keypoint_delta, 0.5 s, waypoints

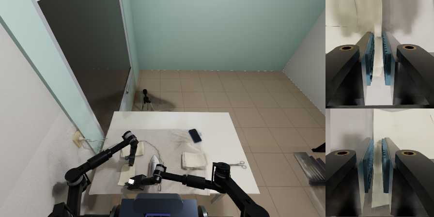R -270 1233 357, -68 72 13, 17 -2 99, 8. L -263 1237 517, -22 98 0, -1 0 100, 8. Camera 1257, 0 73 68, 100 0 0

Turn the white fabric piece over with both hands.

R500471564507500543504493525 L500404513500499493500500510
